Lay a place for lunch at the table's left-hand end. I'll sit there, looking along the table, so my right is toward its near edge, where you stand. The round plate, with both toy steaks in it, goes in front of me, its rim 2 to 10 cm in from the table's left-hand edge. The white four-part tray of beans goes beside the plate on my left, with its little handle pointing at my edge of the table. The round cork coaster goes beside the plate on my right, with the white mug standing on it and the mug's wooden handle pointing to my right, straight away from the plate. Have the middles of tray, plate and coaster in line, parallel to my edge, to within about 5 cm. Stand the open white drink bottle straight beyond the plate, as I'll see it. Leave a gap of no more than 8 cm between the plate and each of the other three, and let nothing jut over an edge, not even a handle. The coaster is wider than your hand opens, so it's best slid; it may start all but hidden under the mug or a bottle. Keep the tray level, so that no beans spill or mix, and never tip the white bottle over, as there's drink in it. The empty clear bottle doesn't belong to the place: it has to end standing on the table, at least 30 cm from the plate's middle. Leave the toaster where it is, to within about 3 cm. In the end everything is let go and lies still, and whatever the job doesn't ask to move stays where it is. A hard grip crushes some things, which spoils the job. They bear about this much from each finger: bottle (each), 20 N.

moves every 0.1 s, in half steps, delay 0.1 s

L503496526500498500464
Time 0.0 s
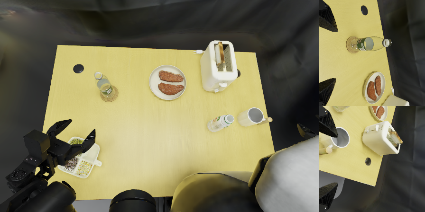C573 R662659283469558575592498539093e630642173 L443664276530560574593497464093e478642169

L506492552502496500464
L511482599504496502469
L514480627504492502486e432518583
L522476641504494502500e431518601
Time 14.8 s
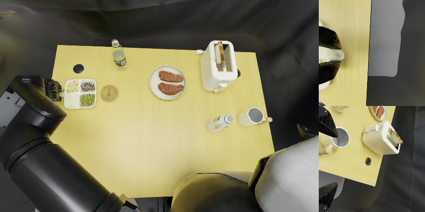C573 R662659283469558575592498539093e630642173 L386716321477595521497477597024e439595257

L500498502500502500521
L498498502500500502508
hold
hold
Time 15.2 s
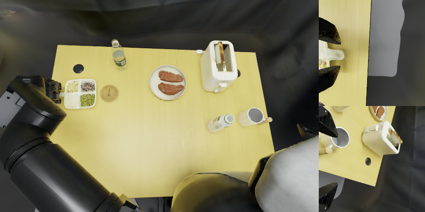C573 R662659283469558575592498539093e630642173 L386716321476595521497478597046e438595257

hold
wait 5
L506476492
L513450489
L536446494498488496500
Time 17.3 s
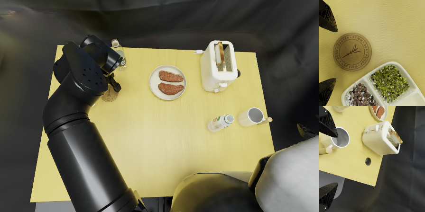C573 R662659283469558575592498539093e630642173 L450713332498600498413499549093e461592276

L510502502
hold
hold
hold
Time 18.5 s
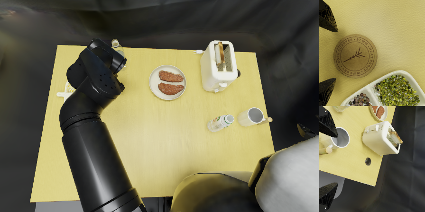C573 R662659283469558575592498539093e630642173 L453720334500600498411501546093e467599277

L492520492
L491508488
L487504481
L490498490
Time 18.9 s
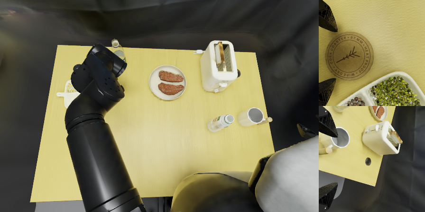C573 R662659283469558575592498539093e630642173 L451724332499600498412500547093e468603276

L496498498
L500498502502500500488
L500498502502500500488
L498498502500500500490
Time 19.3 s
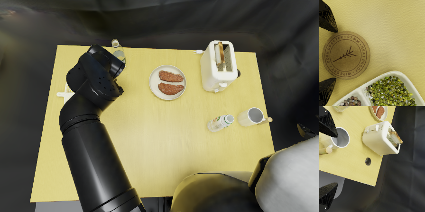C573 R662659283469558575592498539093e630642173 L451723331499600498412500547090e465601276

L498500500500500500492
L498490500500500500492
L500478500500500500492
L496482502
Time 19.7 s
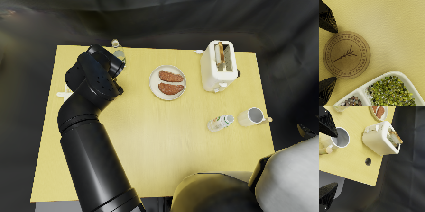C573 R662659283469558575592498539093e630642173 L451722331499600498412500547089e465600276

L498492502
hold
hold
L496498500
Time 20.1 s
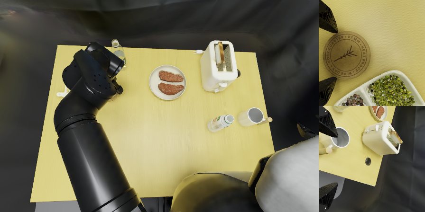C573 R662659283469558575592498539093e630642173 L451721331499600498412500547089e464598276

L496498500
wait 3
L509500482500496500490
L518500465500492500490
L533498439500488498490
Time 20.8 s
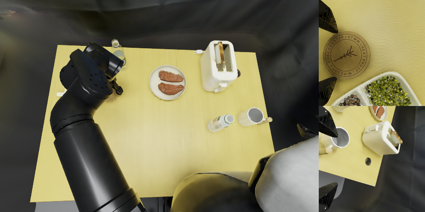C573 R662659283469558575592498539093e630642173 L451721329498600498411499545089e461596275

L542498424500484498490
L544496406498480496490
L545496400498478496490
L537498388500476498490
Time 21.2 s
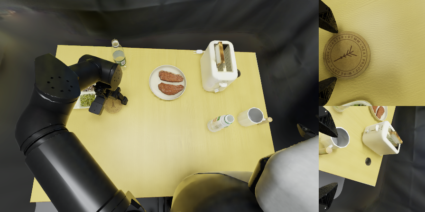C573 R662659283469558575592498539093e630642173 L458721312499600498405499532089e448590267

L532498377500472498490
L512498368500468496490
L494498368500466498490
L460500376498466498490
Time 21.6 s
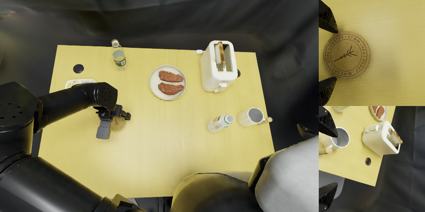C573 R662659283469558575592498539093e630642173 L461720288499600499401499511089e432589250

L439500387498466498490
L414498404500464500490
L408498410500466500490
L404498413500466500490
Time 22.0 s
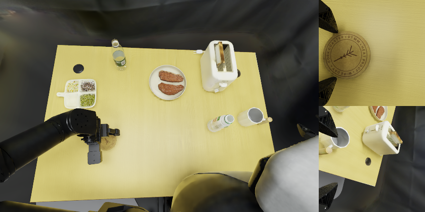C573 R662659283469558575592498539093e630642173 L447720266500600498401500487089e422589225

L406500412500468498490
L404500411502468500490
L402498413502466502490
L406498414500466500490
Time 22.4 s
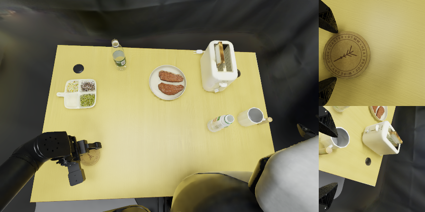C573 R662659283469558575592498539093e630642173 L428720248501600498406500465089e421590200

L408498416500468500490
L421500428500474502490
L437502439500480502490
L464510466500490500490
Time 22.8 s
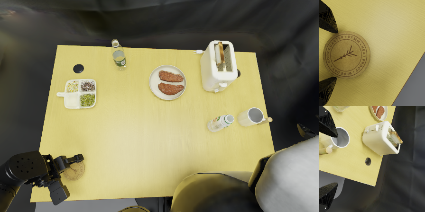C573 R662659283469558575592498539093e630642173 L412720232502600498415501447089e424590187

L479518481500494502490
L492512496500498502514
L498502498500500500505e496494508
L498498506
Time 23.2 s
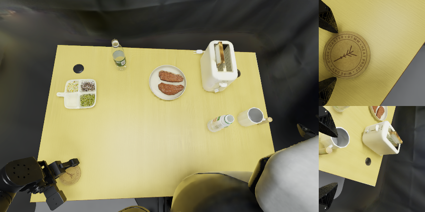C573 R662659283469558575592498539093e630642173 L408722228501600498418500443090e424590186

L496500508
L489500516
L487500521
L491500516
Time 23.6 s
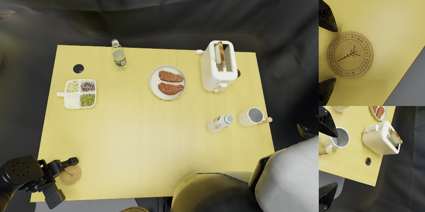C573 R662659283469558575592498539093e630642173 L407722230501600499418500443093e423590188

L498500506
hold
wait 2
L502480506
L505458512
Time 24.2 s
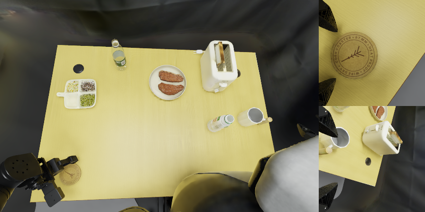C573 R662659283469558575592498539093e630642173 L406722231501600498417500444093e423590189

L534452540500500496500
L563458561498500492500
L588472580498502490460
L598482587498504490460
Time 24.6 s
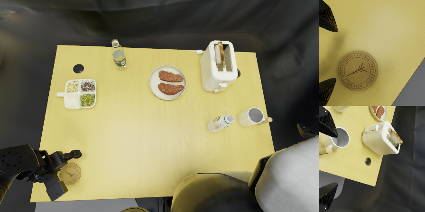C573 R662659283469558575592498539093e630642173 L415714239506600496418503443090e423589190

L606490587496502490460
L606492585496500490460
L604494581497496488472
L604494579495494488482
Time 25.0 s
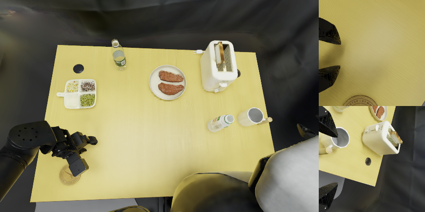C573 R662659283469558575592498539093e630642173 L437711256514599495420508441039e420589203

L602494579494492490493
L604494581496492490500
L604494579496488490500
L605494577496486490500
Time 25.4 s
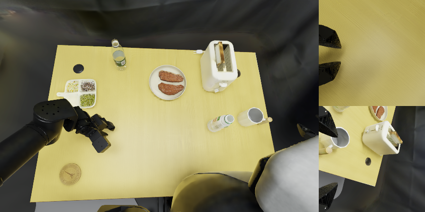C573 R662659283469558575592498539093e630642173 L459709274524597494426514434027e421588222

L605494575498484490500
L606494579498482490500
L608494579498482490500
L608492583501480488500
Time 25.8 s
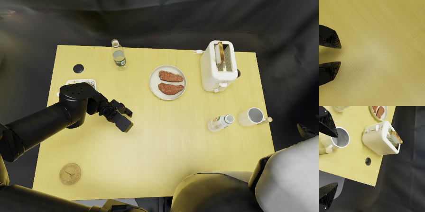C573 R662659283469558575592498539093e630642173 L480708290532595496438518424027e426588239

L606492583503478488500
L604494581502476490500
L603494575500476490500
L599492573502478490500
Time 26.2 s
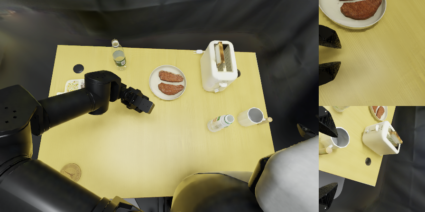C573 R662659283469558575592498539093e630642173 L501706307540592503455523414027e434590253

L574494555502482492500
L552496538502488494500
L523500519500494498500
L510500504
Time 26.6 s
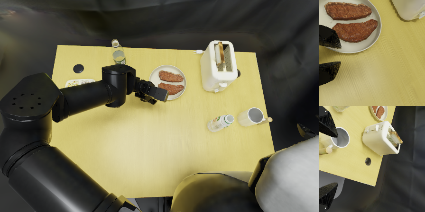C573 R662659283469558575592498539093e630642173 L514705317544589509466526410027e440593260

hold
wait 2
L508516502
L516530505
L522540505
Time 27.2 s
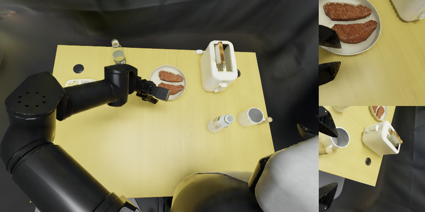C573 R662659283469558575592498539093e630642173 L516707318544590509467526409027e442594262

L524544505
L520534505
L514524503
L508510502502500500473
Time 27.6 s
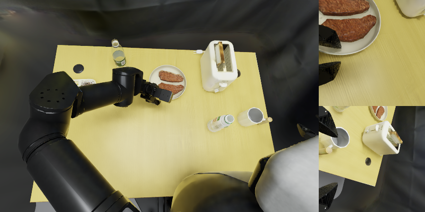C573 R662659283469558575592498539093e630642173 L520715318544590509466525409027e447599265

L504506500500500500473
L502502500500500500482
hold
L500488498
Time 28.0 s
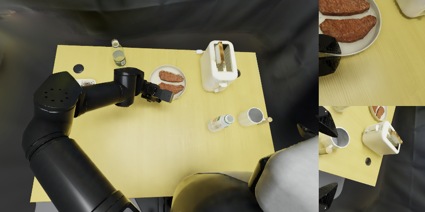C573 R662659283469558575592498539093e630642173 L520716319544590510467526409003e448599265

L500474498
L500468502
L500466508
L502478506
